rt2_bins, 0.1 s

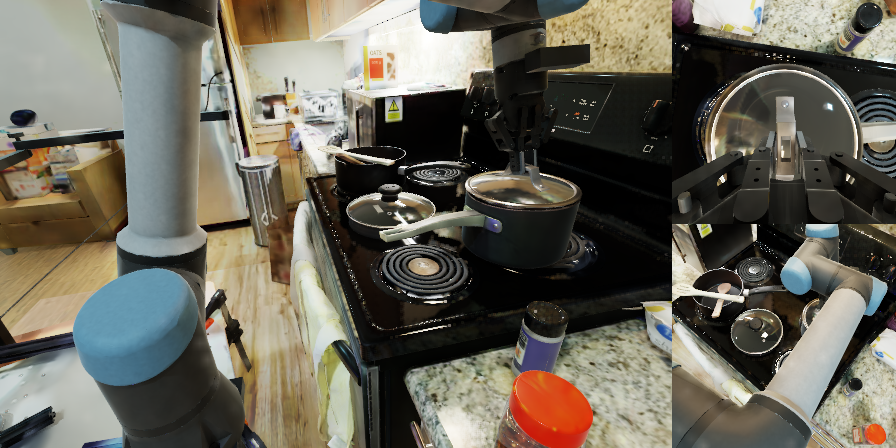R 580 159 230, 3 -27 -96, -99 -14 1, 16. Camera 181 -315 404, 13 89 -44, 98 -18 -8

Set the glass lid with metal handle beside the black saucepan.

0 126 142 139 128 127 142 254
